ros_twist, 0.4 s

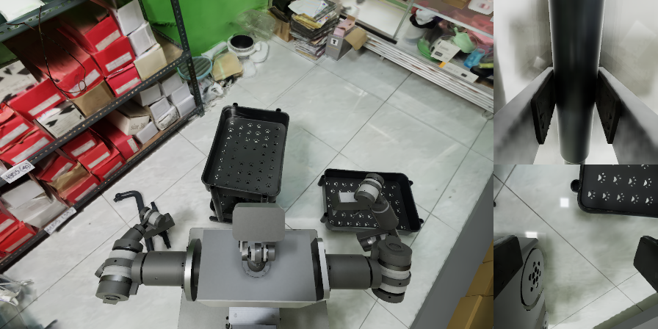R 298 -400 328, 1 2 -100, 4 -100 -2, 86. L 283 483 15, 0 0 -100, 50 -87 0, 27. Camera -131 18 1430, 52 1 -86, 2 -100 0

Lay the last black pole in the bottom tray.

right_twist: {linear: {x: 0.000, y: 0.000, z: 0.000}, angular: {x: 0.00, y: 0.00, z: 0.00}}
right_gripper: {position: 0.086}
left_twist: {linear: {x: 0.013, y: -0.003, z: 0.043}, angular: {x: 0.00, y: 0.00, z: -0.01}}
left_gripper: {position: 0.013}
